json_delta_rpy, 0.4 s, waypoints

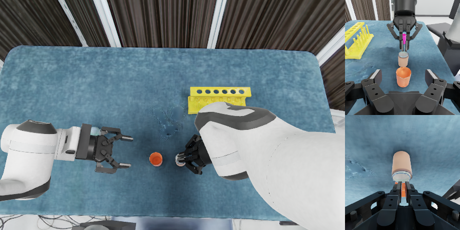R 306 -9 88, -5 64 -76, -100 -8 0, 8. L 296 165 137, 8 -89 -45, -100 -9 1, 75. Camera 137 -2 859, 38 5 -92, 10 -99 -1

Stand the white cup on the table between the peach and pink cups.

{"right": {"position": {"x": 4.9, "y": 2.2, "z": -9.7}, "rotation": {"roll": -0.6, "pitch": 0.3, "yaw": 0.2}, "grip": 0.00}, "left": {"position": {"x": -0.5, "y": -0.2, "z": -0.3}, "rotation": {"roll": 0.1, "pitch": -0.3, "yaw": -0.3}}}
